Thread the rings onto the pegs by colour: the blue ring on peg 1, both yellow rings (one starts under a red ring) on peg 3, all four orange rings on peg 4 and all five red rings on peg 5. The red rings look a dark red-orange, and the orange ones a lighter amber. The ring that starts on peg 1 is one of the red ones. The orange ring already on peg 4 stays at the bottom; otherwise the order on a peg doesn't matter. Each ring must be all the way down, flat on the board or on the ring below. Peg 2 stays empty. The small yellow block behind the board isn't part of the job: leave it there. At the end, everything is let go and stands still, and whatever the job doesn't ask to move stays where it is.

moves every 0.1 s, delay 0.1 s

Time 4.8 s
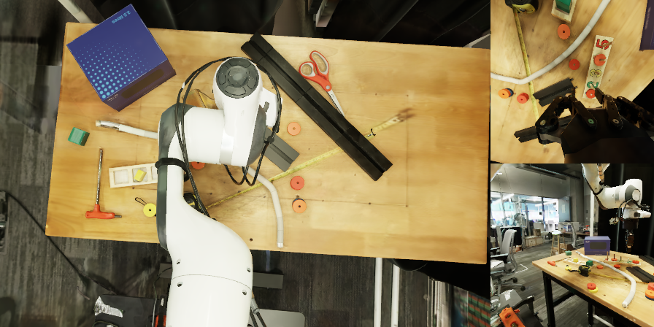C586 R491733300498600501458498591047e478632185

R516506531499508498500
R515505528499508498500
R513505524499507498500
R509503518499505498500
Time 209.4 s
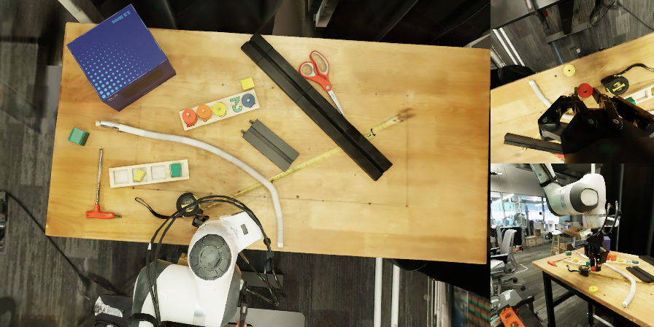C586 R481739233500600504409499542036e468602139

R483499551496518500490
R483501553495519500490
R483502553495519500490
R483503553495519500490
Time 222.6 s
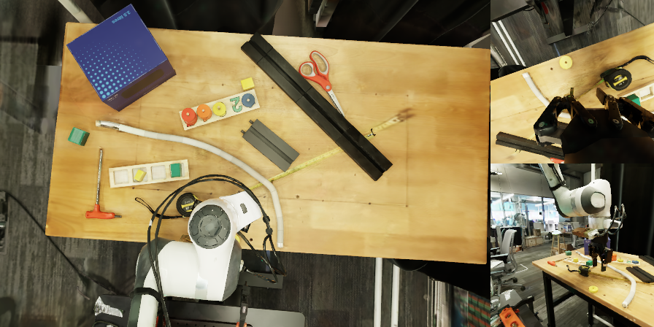C586 R482743237501600498407501537054e469604146

R509494463502489501500
R507493470502491501500
R505493476502493501500
R504492483502496501500
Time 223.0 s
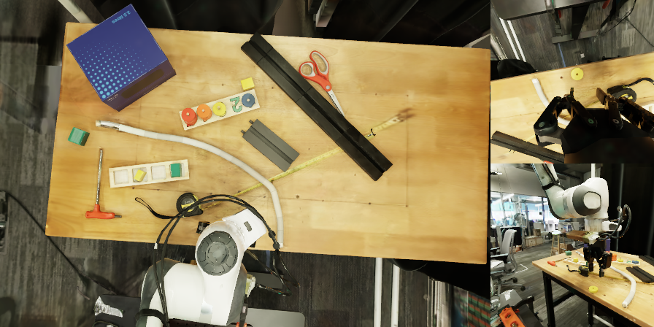C586 R485744227501600498403501524054e469602140

R503493486
R503493488
R504494487
R504494487
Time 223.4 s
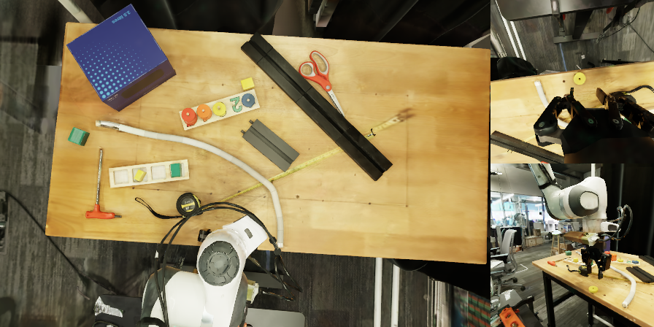C586 R486744224501600499402501521054e468601138

R505494487
R504493488
R503492491
R502492494
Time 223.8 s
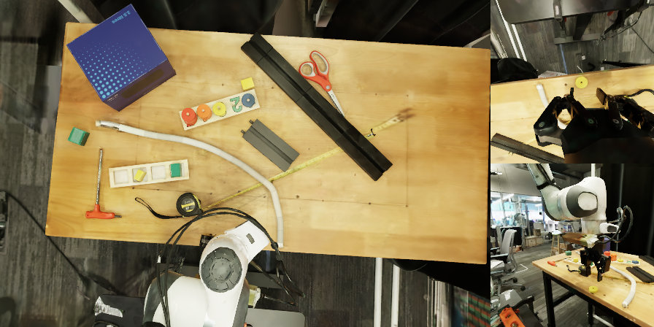C586 R487745221501600499402501521054e468601136

R502492496
R502492497
R501493497
R500495497
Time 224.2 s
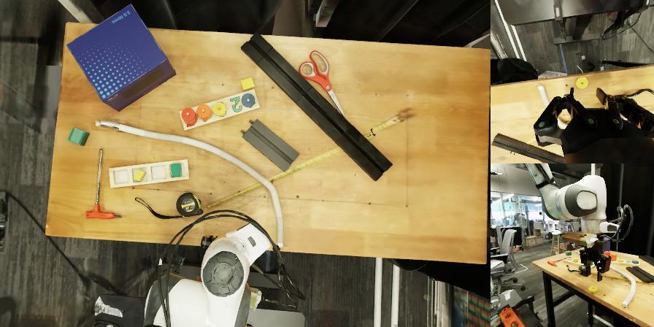C586 R487744220501600500402501521054e468601135

R499497498
hold
hold
hold
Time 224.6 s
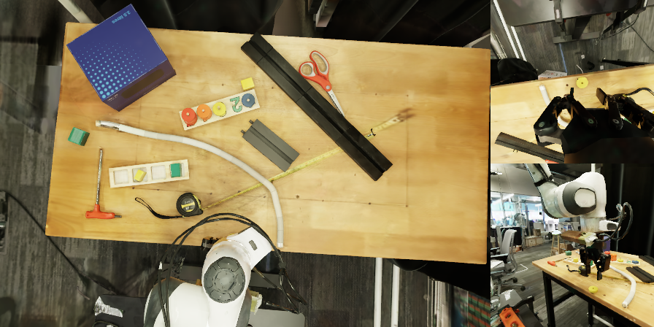C586 R487742220500600501402500522054e468600132

hold
R500508500
R500514500
R500522500
R500526502
R500528504
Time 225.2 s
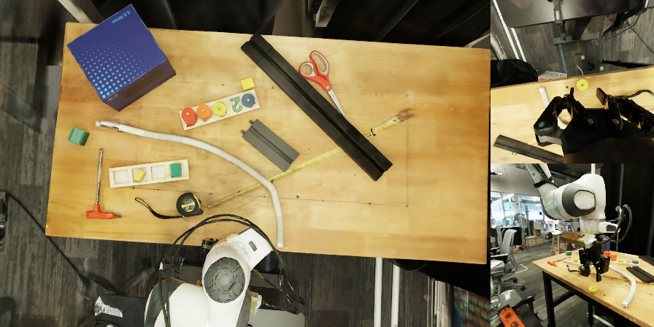C586 R487744218500600500402500522054e468601134

R501524505
R501521505
R501518506
R501517506
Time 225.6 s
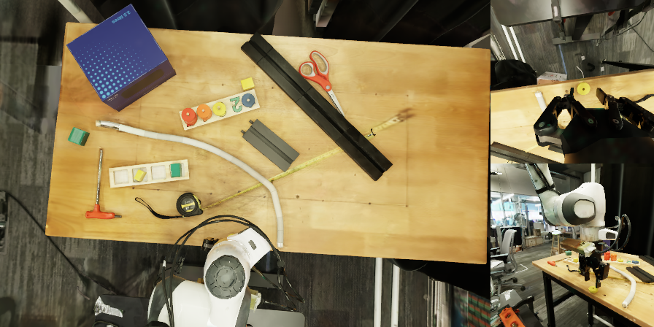C586 R487750218500600500402500522054e469602139

R501516506
R501516506
R501516506
R501513506
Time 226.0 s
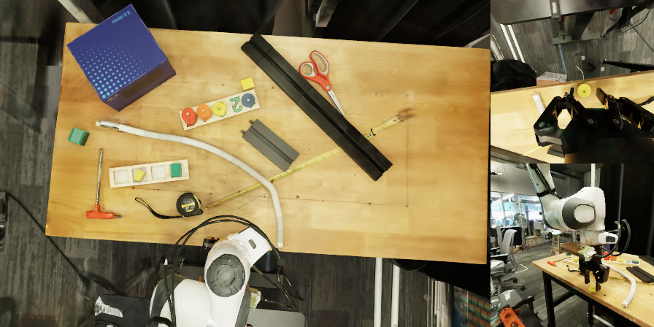C586 R487753218500600500402500522054e470602141

R501510506
R501508506
R501506506
R501505506
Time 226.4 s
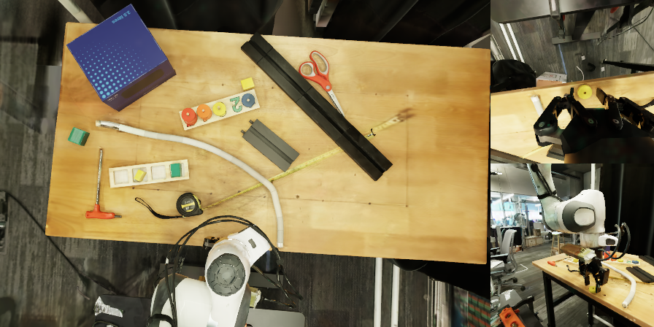C586 R487755218500600500402500522054e470603143

R501504505
R500502504
R500501503
hold
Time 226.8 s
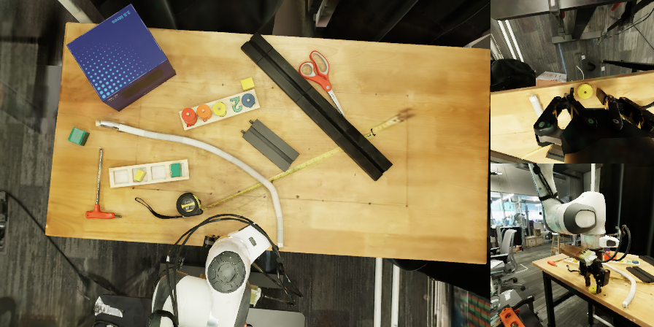C586 R487756219500600500402500522054e471604145

hold
hold
hold
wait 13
R500499499500500500460
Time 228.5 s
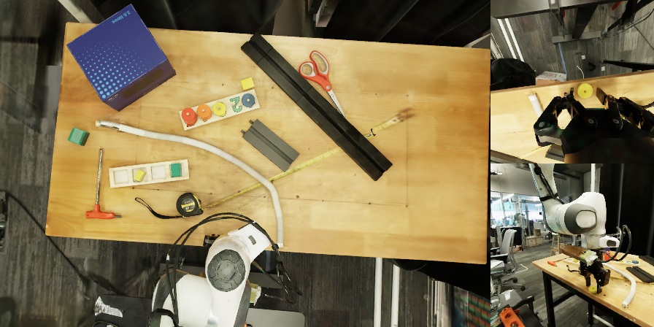C586 R487756220500600500402500522054e471604146

R500499499500500500460
R500499499500500500460
R500499499500500500460
R500499499500500500464
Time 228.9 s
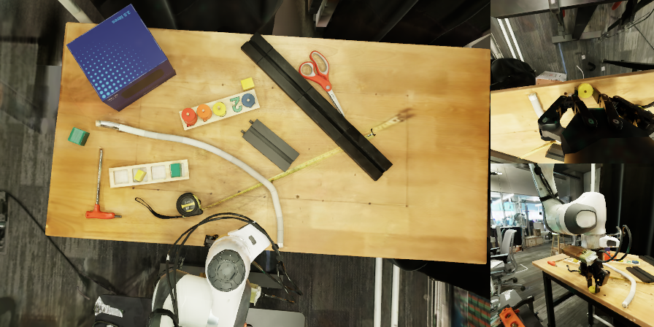C586 R487756220500600500402500522036e471604146

R500499499500500500464
R500495498500500500464
R500491498
R500484497
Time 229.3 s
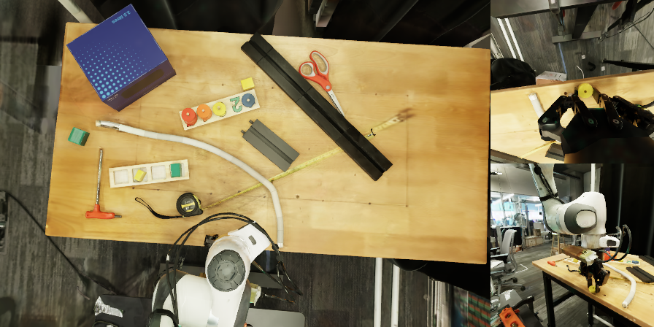C586 R487756220500600501402500522036e471603145

R499478497
R498471512499508500490
R496466528499515500490
R494468541499518501490
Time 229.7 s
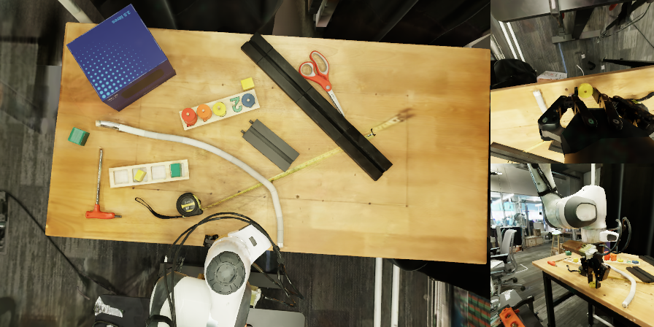C586 R487751220500600501403500523036e470602141

R493473549499518501490
R492480551498517501490
R493490539498512501490
R493496541497512501490
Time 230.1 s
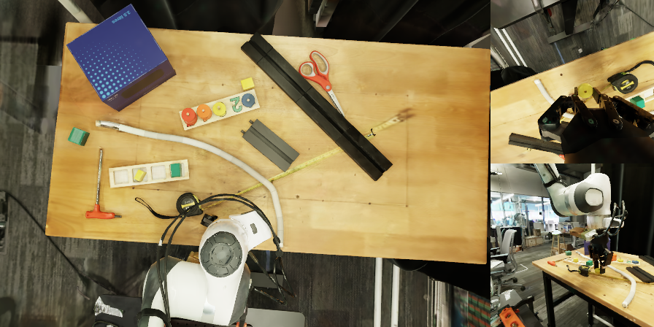C586 R487741231501600502409500541036e469602140

R493499544497513501490
R493498551497514501490
R493501544497511501490
R493502546497511501490
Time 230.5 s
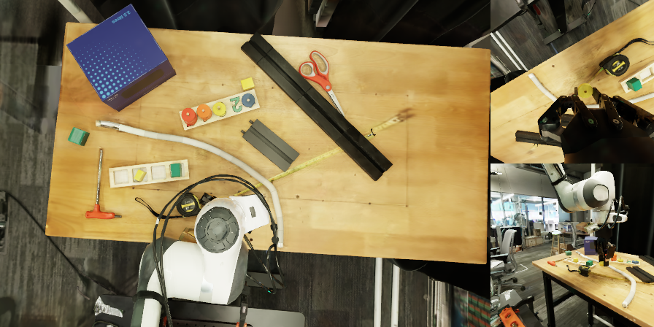C586 R486736242501600502415500553036e469603144

R492503548497512501490
R492502553497514501490
R492504544497511501490
R492505546497512501490
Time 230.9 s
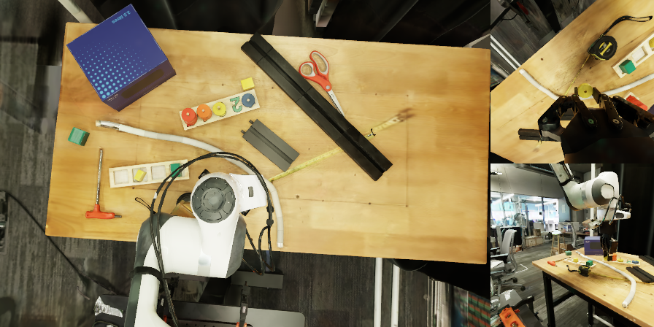C586 R484734255501600502424499565036e470606152

R493506548497513501490
R492505554498514501490
R493507545498511501490
R493509546497511501490
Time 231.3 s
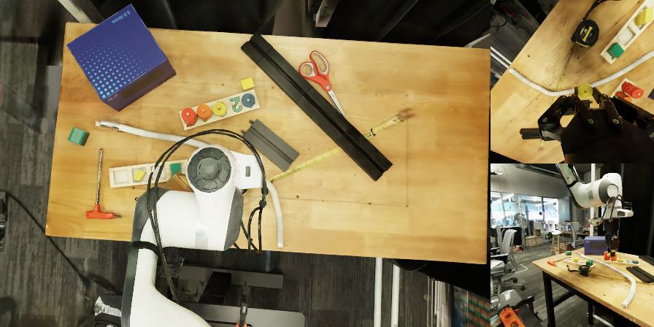C586 R483732265501600502432499573036e470609159

R494511548497512501490
R494510554497514501490
R495511546498511501490
R494514547498512501490
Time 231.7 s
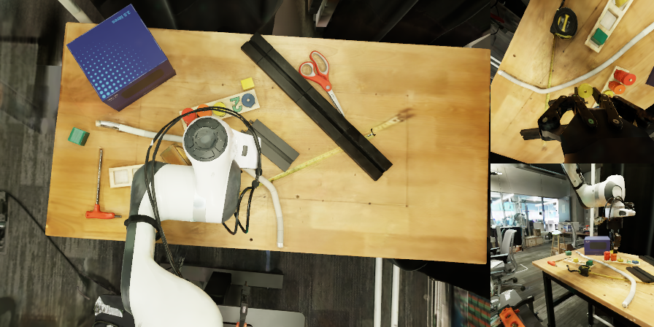C586 R482731276501600502441499581036e470614167

R493516549497513502490
R492517554497515502490
R492516545498511502490
R492521543498511502490
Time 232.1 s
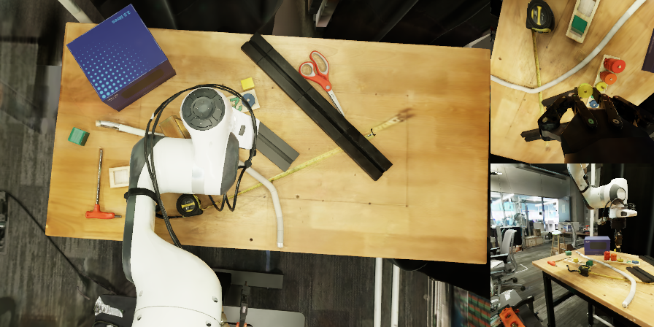C586 R481732289502600502454499589036e470622177

R491523539498511502490
R491523536498511502490
R491522533498510503490
R491520529498509503490
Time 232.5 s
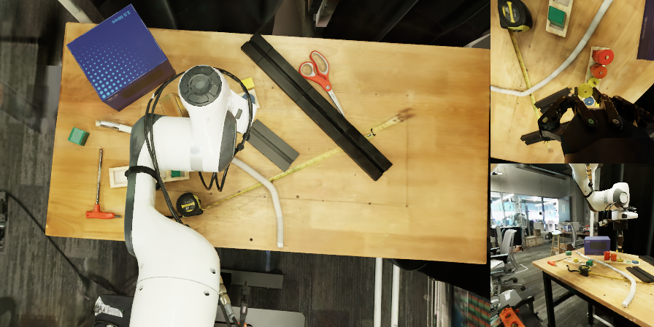C586 R481735299503600502464499593036e470629184

R492517522498506503490
R492517518498504504490
R491517514498502504490
R491518513498501504490
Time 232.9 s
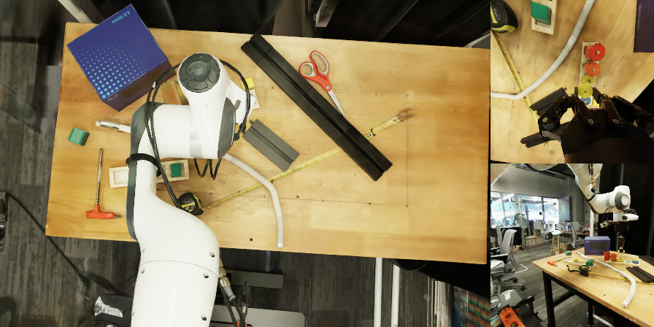C586 R481737304503600501470500595036e469635188

R491519512498500504490
R490519512498500504490
R490519512498500504490
R490517509498500504490
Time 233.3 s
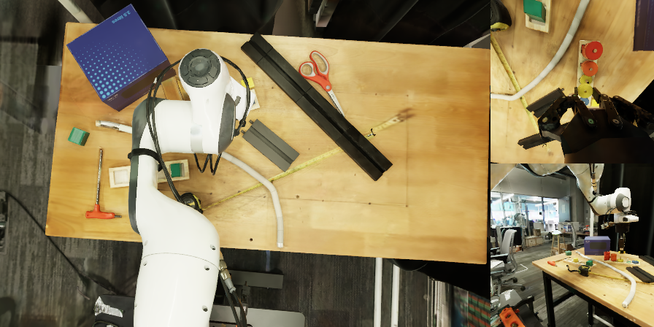C586 R481739306504600501470500595036e469638190

R490514507498500504490
R491512505498501504490
R491511504498501504490
R491511503498501504490
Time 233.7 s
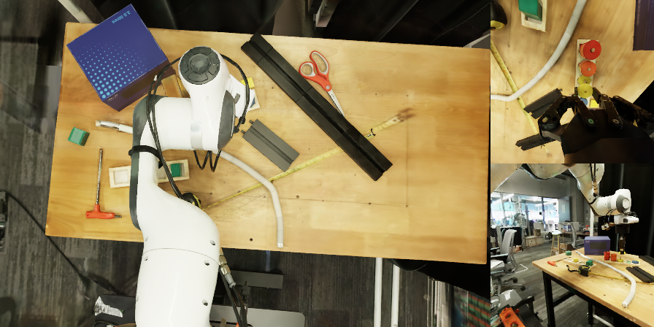C586 R481741307504600501470500595036e469640191

R491511503498500504490
R493511503499500503490
R496508503
R498504502
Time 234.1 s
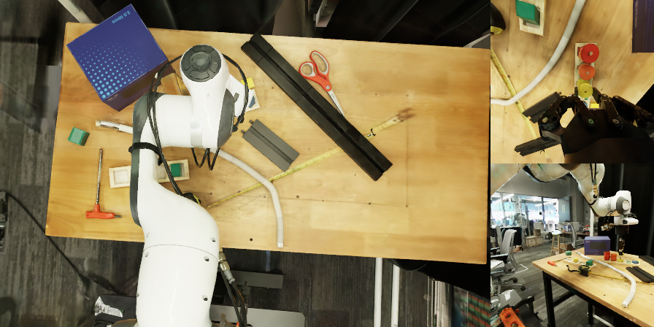C586 R479743308501600500471500596036e469642192

hold
R501498500
R501497499
R501498498
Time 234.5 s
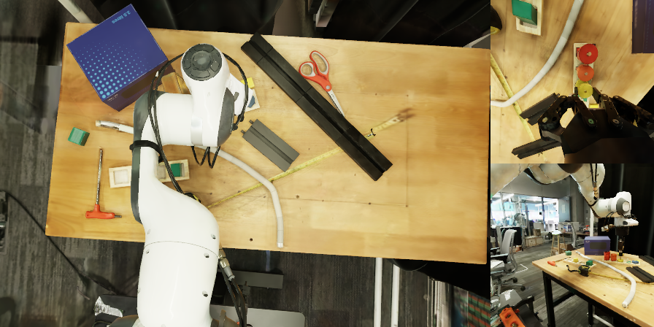C586 R478744308500600500471500596036e469644193

R500499498
R500499498
R500499498
R500499498
R500499498
R500499498
R500499498
R500499498
R500499498
R500499498
R500499498
R500499498
hold
R500500499
R500501499
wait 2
R500501500
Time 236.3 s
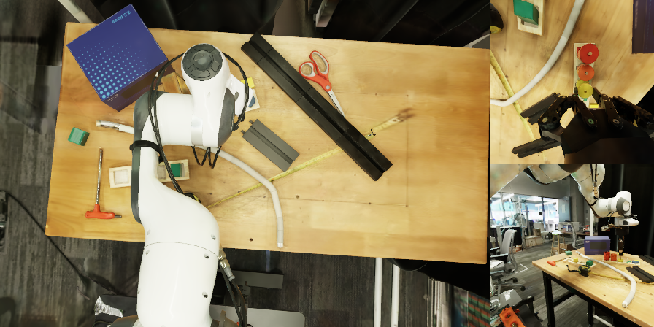C586 R478744308500600500470500595036e469643193

R500501500
hold
R500502501
R500502501
R500502501
R500502502
R500502502
R500502502
R500502502
R500502502
R500503502
R500503503
R500503503
R500503503
R500503503
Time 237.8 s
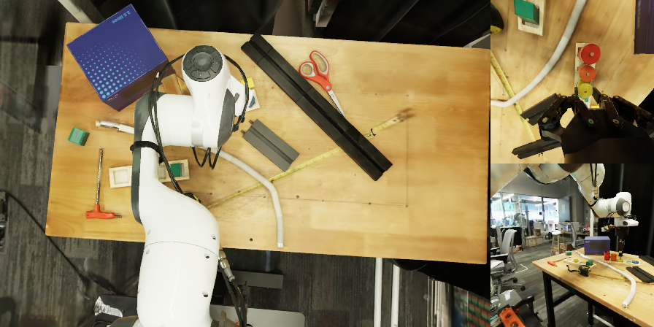C586 R478744308500600499470501596036e469643193

R500503503
R500503503
R500503502
R500504502
R500504502
R500503502
